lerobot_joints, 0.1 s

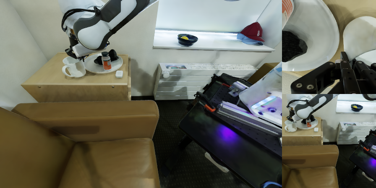R joints 34 70 -5 -53 -13 147 40, 765 438 53, 45 6 -89, -3 100 5, 8. Camera 157 572 353, 47 -50 -72, -69 -73 5
{"j1.pos": 34.3, "j2.pos": 70.1, "j3.pos": -5.3, "j4.pos": -53.2, "j5.pos": -13.3, "j6.pos": 146.7, "j7.pos": 40.4, "grip.pos": 9}

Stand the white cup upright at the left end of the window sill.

{"j1.pos": 34.5, "j2.pos": 60.7, "j3.pos": -5.3, "j4.pos": -62.0, "j5.pos": -13.5, "j6.pos": 146.3, "j7.pos": 40.0, "grip.pos": 0}
